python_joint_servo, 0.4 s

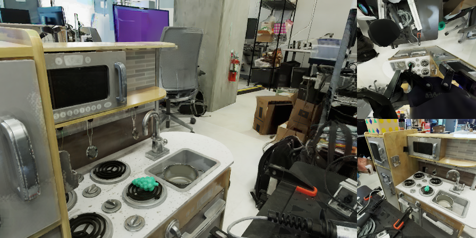R joints 5 -37 16 -145 6 116 20, 364 143 520, 12 -2 -99, 7 100 -1, 88. Camera 222 396 467, 61 -71 -35, -75 -66 5
arm.servo_j([0.094, -0.638, 0.277, -2.537, 0.107, 2.030, 0.356])
arm.gripper.move(0.088)

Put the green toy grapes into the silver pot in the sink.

arm.servo_j([0.008, -0.309, 0.202, -2.548, 0.015, 2.359, 0.167])
